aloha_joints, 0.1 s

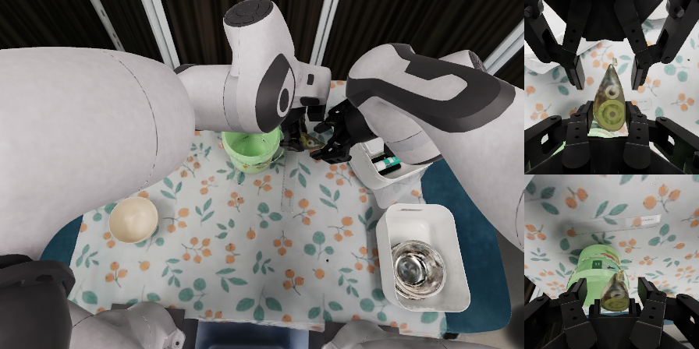R joints 1 -11 6 -149 49 134 22, 428 -107 199, 5 55 -84, -99 11 1, 58. L joints -22 -1 -9 -135 -28 139 41, 430 -64 208, -4 -33 -94, -99 12 0, 36. Camera 80 7 838, 37 1 -93, 8 -100 2
[-0.391, -0.010, -0.150, -2.350, -0.492, 2.427, 0.723, 0.42, 0.025, -0.188, 0.101, -2.595, 0.864, 2.336, 0.386, 0.68]

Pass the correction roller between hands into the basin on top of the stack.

[-0.391, -0.010, -0.150, -2.350, -0.492, 2.427, 0.724, 0.00, 0.035, -0.196, 0.104, -2.614, 0.885, 2.365, 0.375, 0.63]
